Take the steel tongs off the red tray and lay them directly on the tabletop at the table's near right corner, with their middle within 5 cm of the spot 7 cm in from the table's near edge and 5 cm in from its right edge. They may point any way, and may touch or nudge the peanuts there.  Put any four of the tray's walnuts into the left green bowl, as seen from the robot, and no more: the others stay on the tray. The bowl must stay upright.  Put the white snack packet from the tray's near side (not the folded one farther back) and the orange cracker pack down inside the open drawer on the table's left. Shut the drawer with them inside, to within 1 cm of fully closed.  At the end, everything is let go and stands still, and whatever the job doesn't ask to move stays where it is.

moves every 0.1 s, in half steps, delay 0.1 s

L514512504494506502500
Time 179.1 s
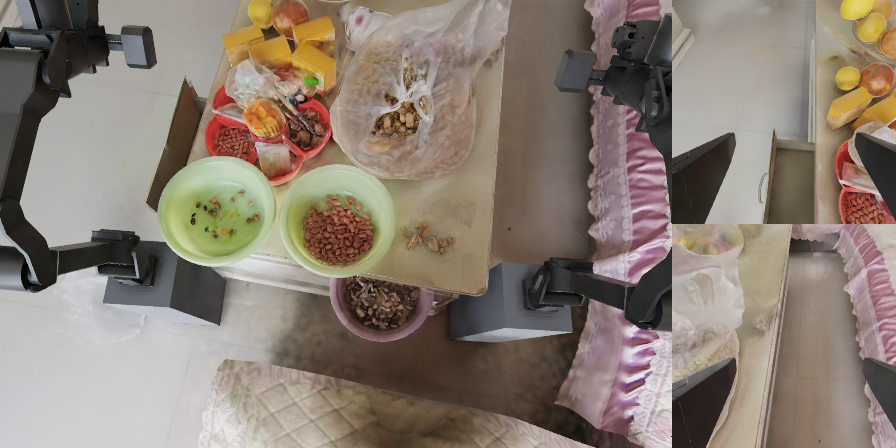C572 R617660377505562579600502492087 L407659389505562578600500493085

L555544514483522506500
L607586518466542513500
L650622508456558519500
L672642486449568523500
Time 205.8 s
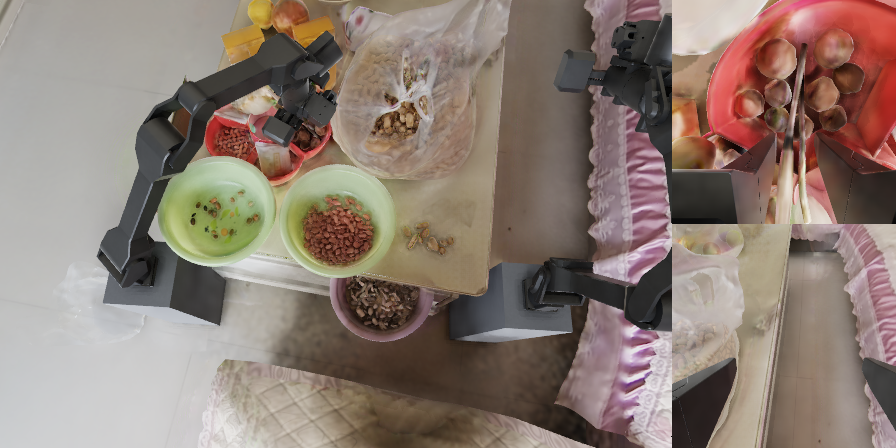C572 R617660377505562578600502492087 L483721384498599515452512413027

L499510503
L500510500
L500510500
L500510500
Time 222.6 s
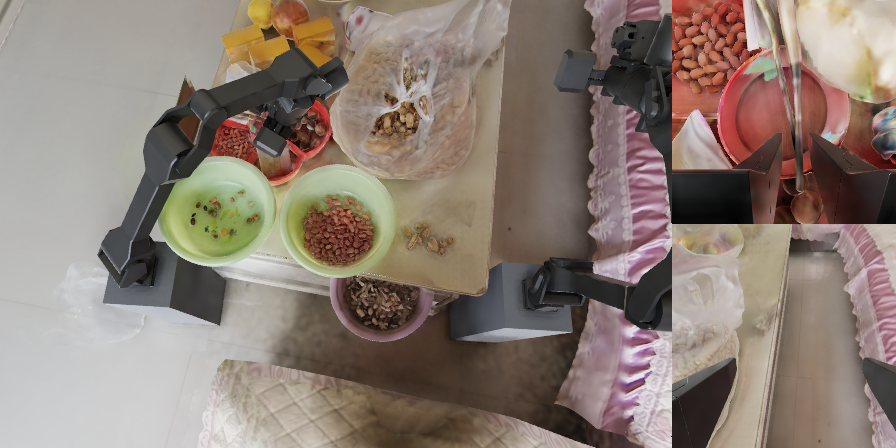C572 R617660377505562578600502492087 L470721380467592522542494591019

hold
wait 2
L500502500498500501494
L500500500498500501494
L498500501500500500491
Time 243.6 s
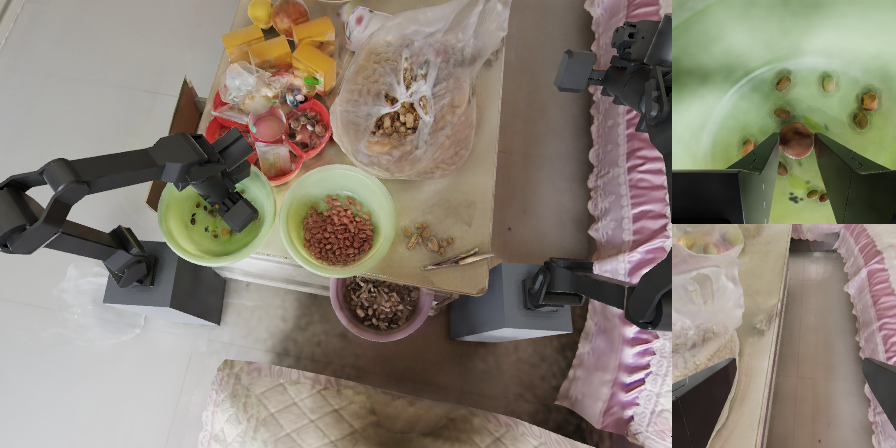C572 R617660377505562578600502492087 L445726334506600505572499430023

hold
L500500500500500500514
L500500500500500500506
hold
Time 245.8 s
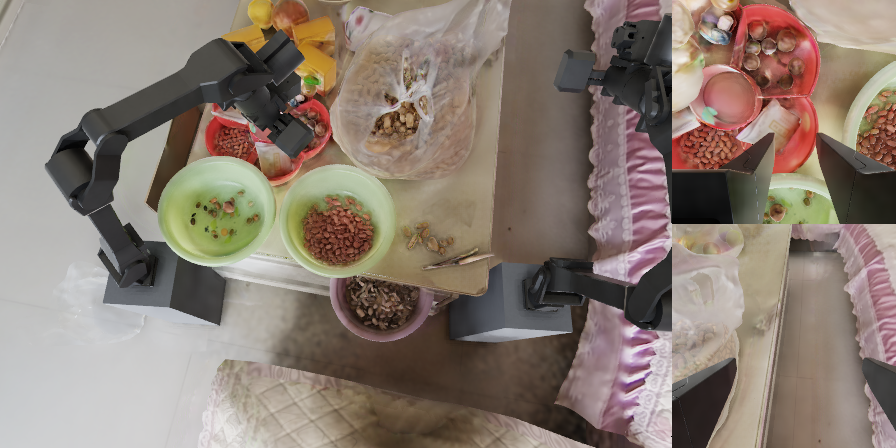C572 R617660377505562578600502492087 L476693361519597516573497432029

hold
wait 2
L503504503496500501500
L512518511490500503500
L523536518484500508500
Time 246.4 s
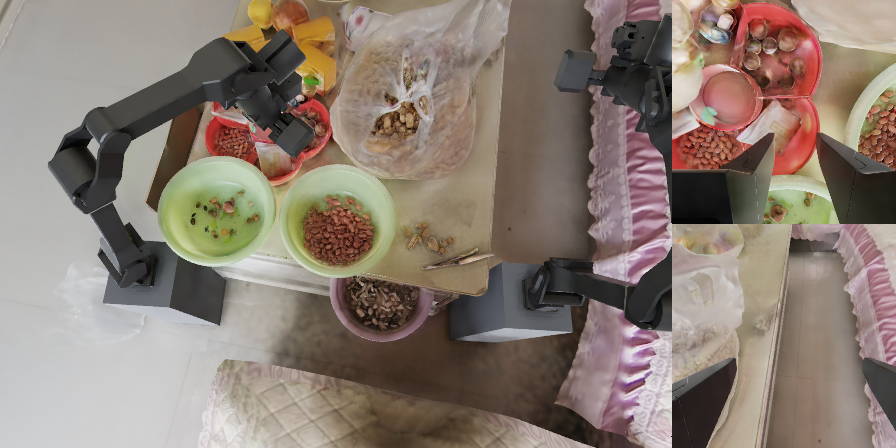C572 R617660377505562578600502492087 L477694361518597514574496432029

L530554526478502511500
L530568528472502511500
L528578529470502512500
L523582526470502512500
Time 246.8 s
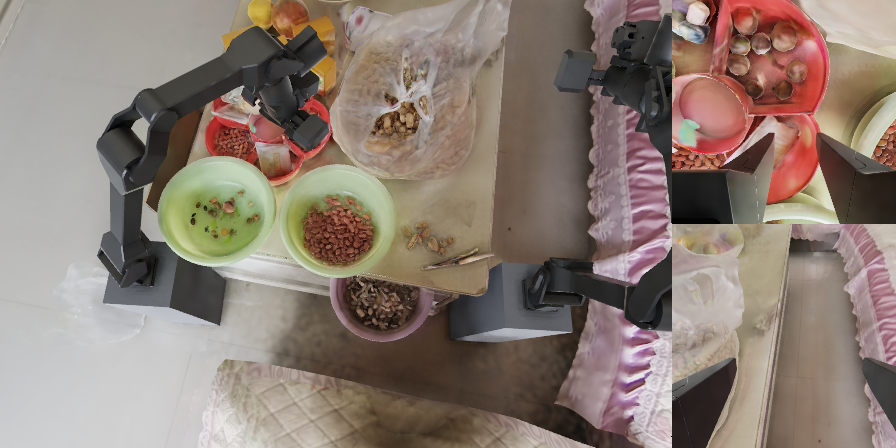C572 R617660377505562578600502492087 L482706367511599498574491433029

L518578522473500509500
L511562515479498507500
L506540506487500504500
L503516501
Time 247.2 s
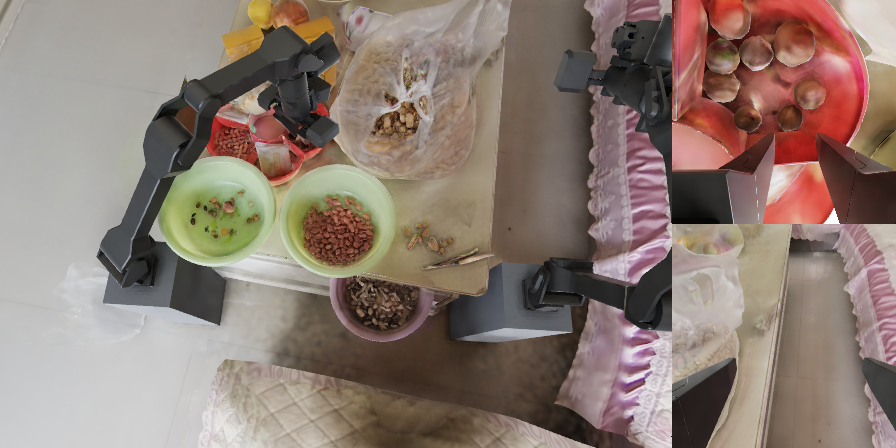C572 R617660377505562578600502492087 L485721370505598482575484436029

hold
hold
hold
hold
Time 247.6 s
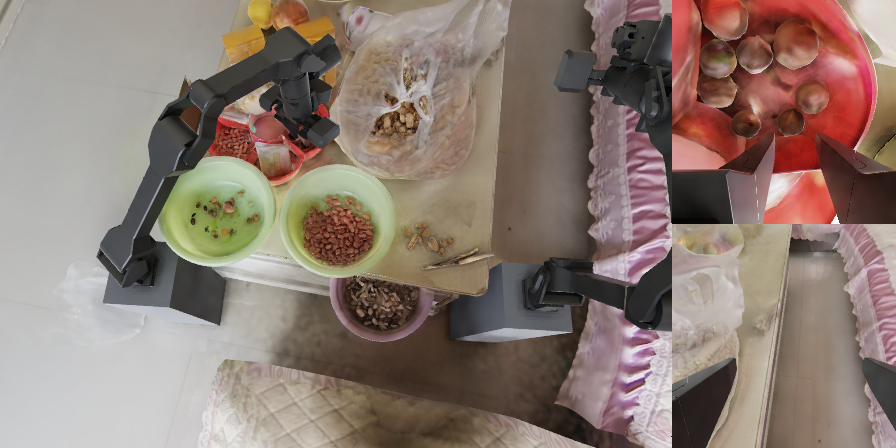C572 R617660377505562578600502492087 L485722370504598480575484436029

L500504500
L499508498503500501500
L499510496
L499508498504500501500
L499510498
L500510500505500503500
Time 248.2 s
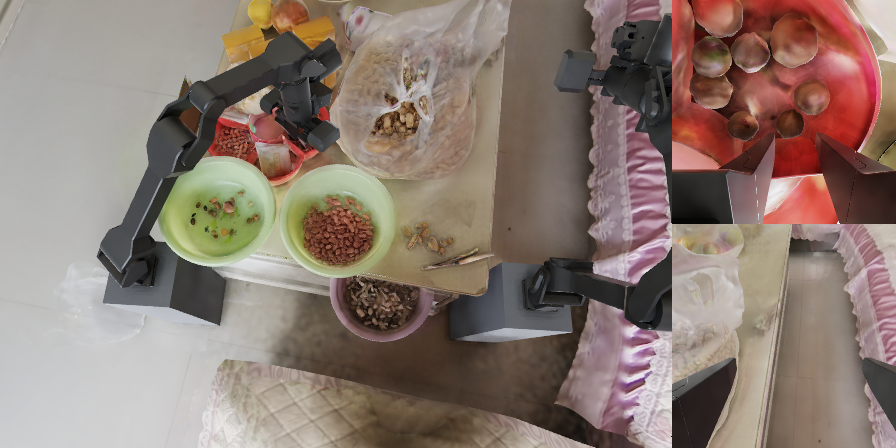C572 R617660377505562578600502492087 L485724370504598481574485435029

L499510498
L499510498
L499510498503500501500
L499508498503500503500
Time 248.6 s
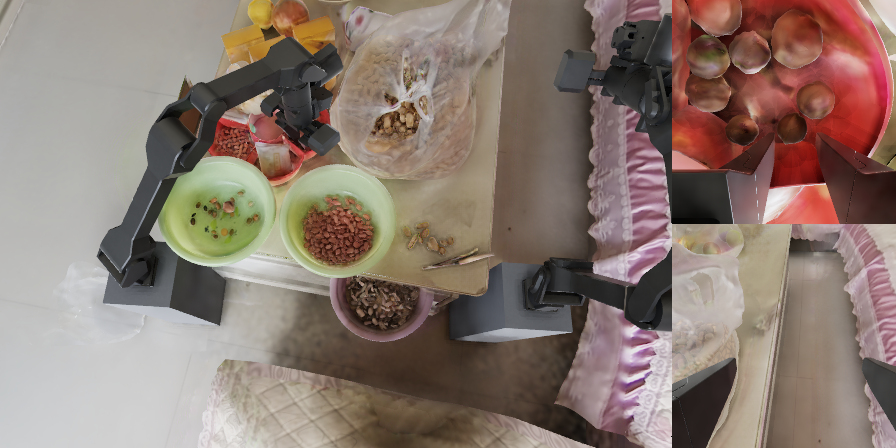C572 R617660377505562578600502492087 L485726369503599484574487434029

L499508498
L499508498503500501500
L499506498
hold
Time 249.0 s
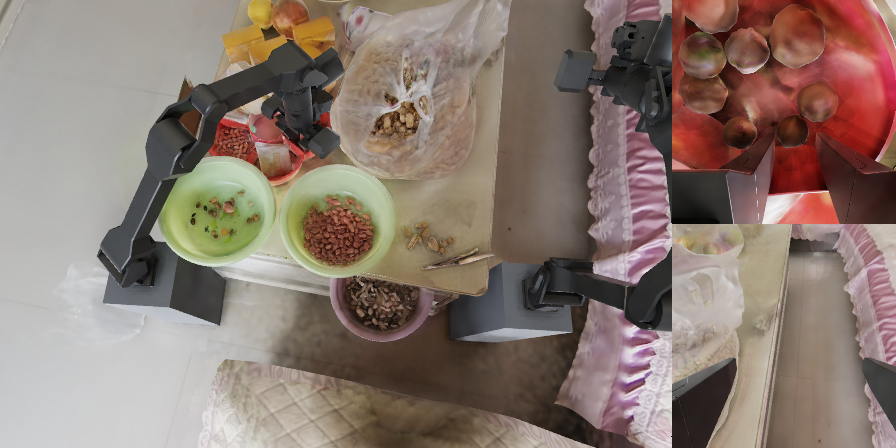C572 R617660377505562578600502492087 L485727369502599485574489434029

hold
hold
hold
L500500500500500500487
L500500500500500500487
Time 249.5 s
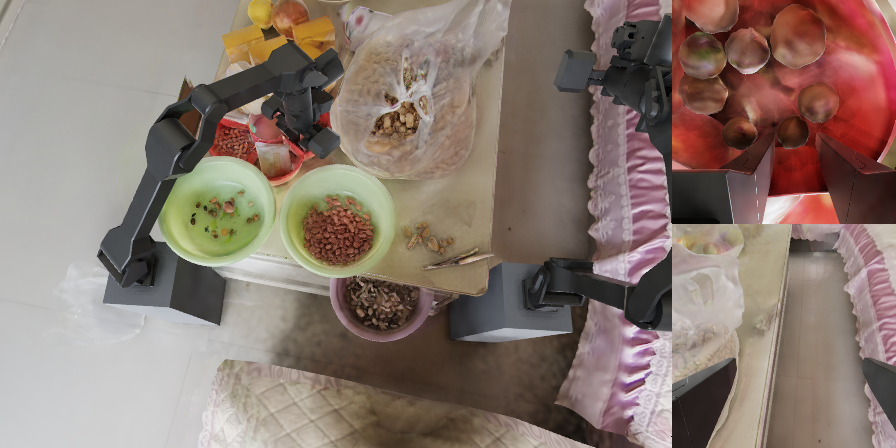C572 R617660377505562578600502492087 L485727369502599485574489434025

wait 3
L500500500500500500506
hold
hold
L499474503
L498448507
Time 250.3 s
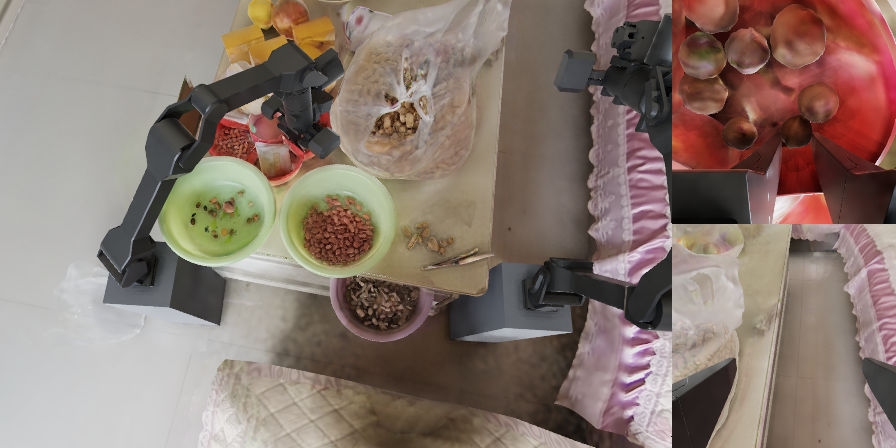C572 R617660377505562578600502492087 L485726369502599486574489434020

L485430494507506496500
L475428481514512491500
L463440464522522489500
L455450452525524486500
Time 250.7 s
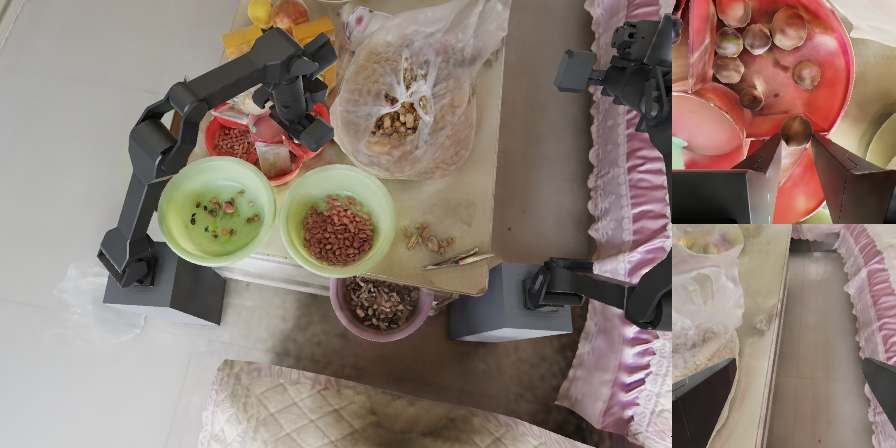C572 R617660377505562578600502492087 L481713367505600492570490430020

L449456447527526485500
L449454447527526485500
L449452447527526487500
L449454447528526489500
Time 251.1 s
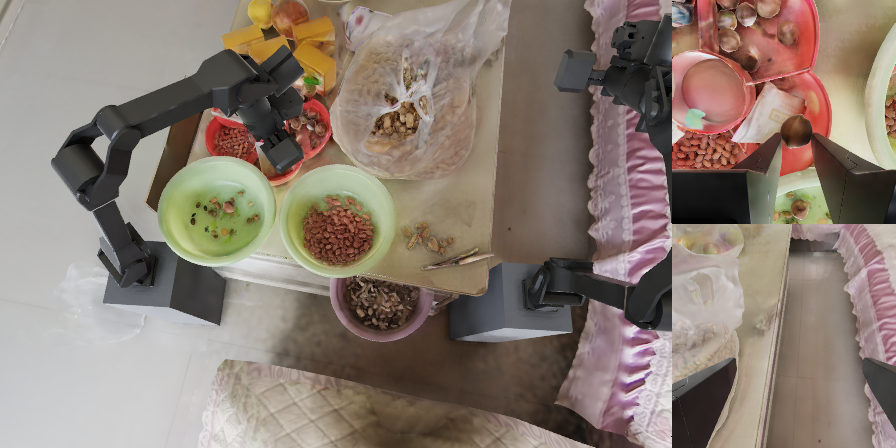C572 R617660377505562578600502492087 L472703357516598508556498417020

L471474469517514494500
L491492490506504498500
hold
hold
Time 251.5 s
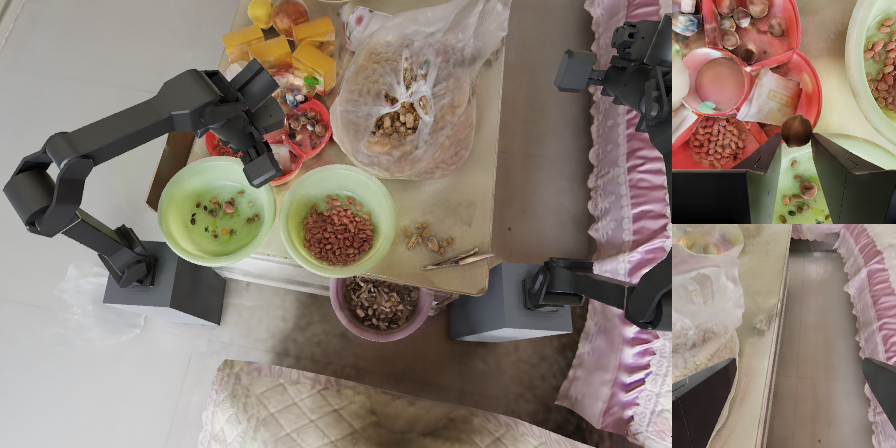C572 R617660377505562578600502492087 L467698352521597516548504413020

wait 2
L498508494501506502500
L491526480502520506500
L482550459502538512500
L471570442501554516500
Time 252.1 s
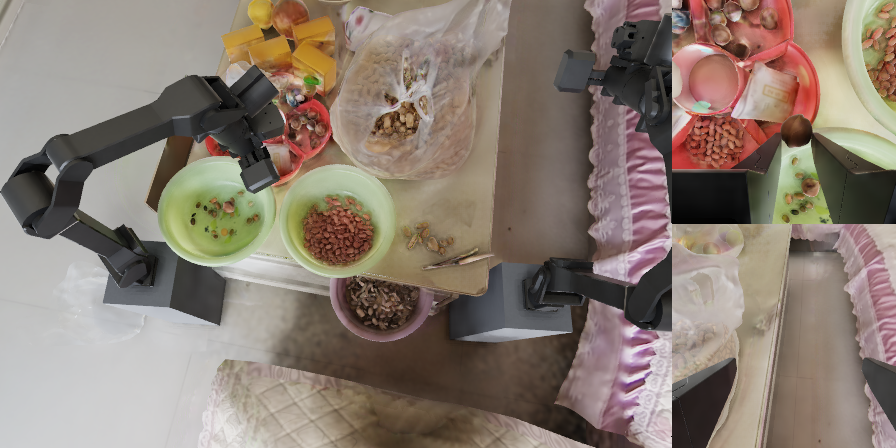C572 R617660377505562578600502492087 L465701349519597515540506409020

L458582430500564519500
L450586426500568519500
L447584427499568517500
L447574435499562515500
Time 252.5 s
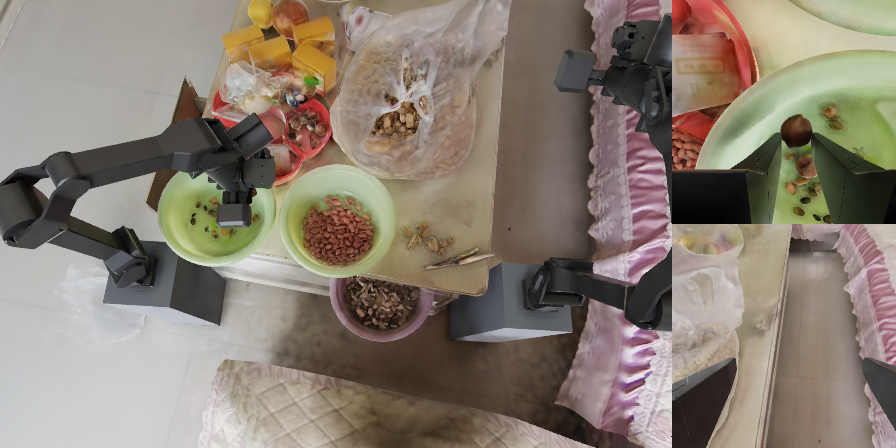C572 R617660377505562578600502492087 L457717335512599507497508400020

L454556450499550511500
L469534468500530506500
L487514487499512503500
hold
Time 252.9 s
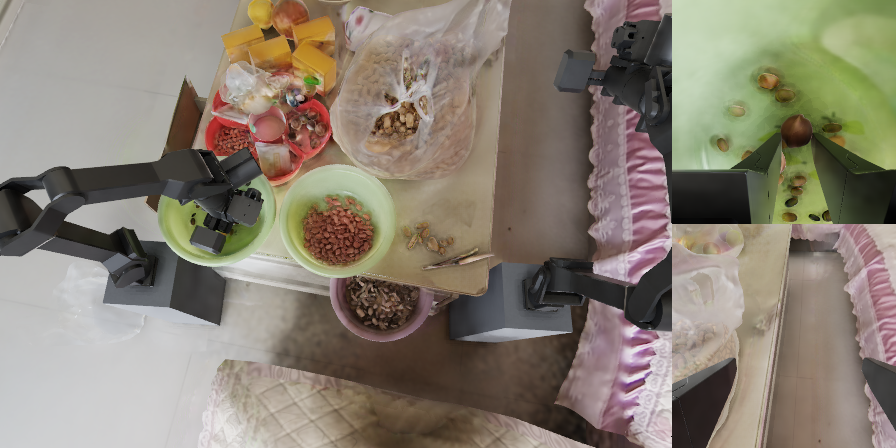C572 R617660377505562578600502492087 L449727326507600504467506406020

hold
hold
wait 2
L500500500500500500514
L502498499502500499513
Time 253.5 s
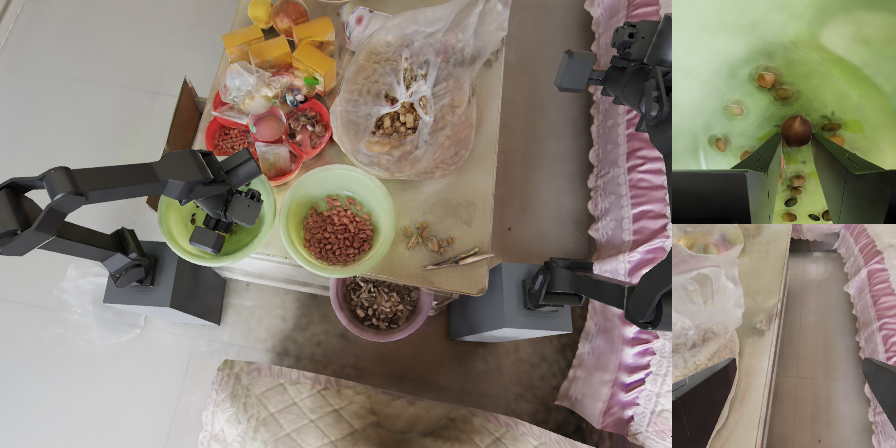C572 R617660377505562578600502492087 L449727326507600504467506406022

L500500500500500500509
hold
hold
hold
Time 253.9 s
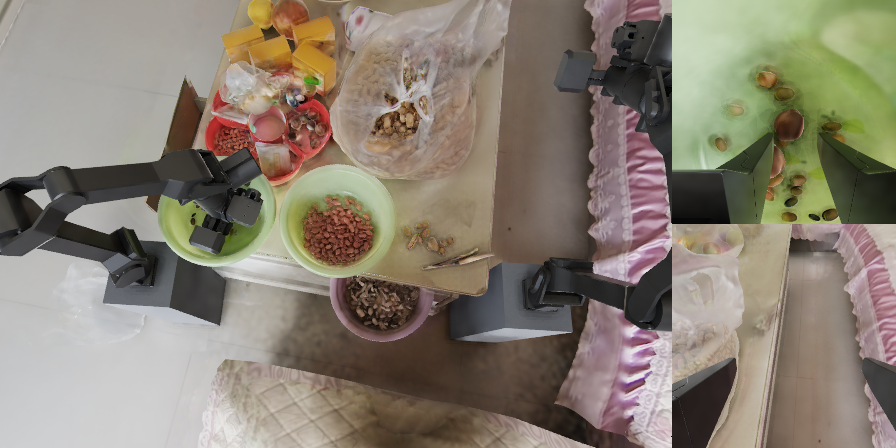C572 R617660377505562578600502492087 L449727326507600504467506406031

hold
L506472506
L510446511502502499500
L535430537507512496500
L555432560508520493500
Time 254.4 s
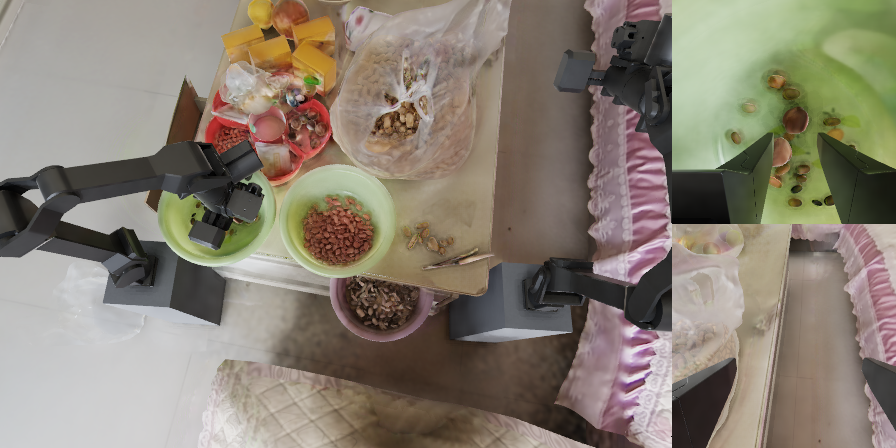C572 R617660377505562578600502492087 L451720328507600504465506406031

L568430572512526492500
L565432571510528492500
L566432573513530494500
L567432575513530494500
